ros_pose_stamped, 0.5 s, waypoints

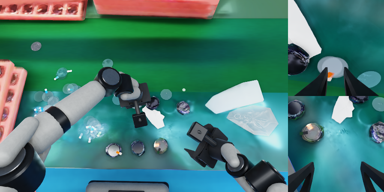R 351 -262 78, 32 53 -79, 85 -52 0, 68. L 495 -69 25, 1 2 -100, -24 97 2, 23. Camera 257 -121 794, 32 2 -95, 1 -100 -2
right_pose: {position: {x: 0.3514, y: -0.2619, z: 0.0783}, orientation: {x: -0.824, y: -0.463, z: -0.284, w: 0.160}}
right_gripper: {position: 0.0679}
left_pose: {position: {x: 0.4954, y: -0.0690, z: 0.0246}, orientation: {x: -0.123, y: 0.992, z: 0.009, w: 0.006}}
left_gripper: {position: 0.0232}

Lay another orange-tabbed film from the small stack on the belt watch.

right_gripper: {position: 0.0694}
left_pose: {position: {x: 0.4966, y: -0.0707, z: 0.0192}, orientation: {x: -0.122, y: 0.992, z: 0.007, w: 0.007}}
left_gripper: {position: 0.0237}
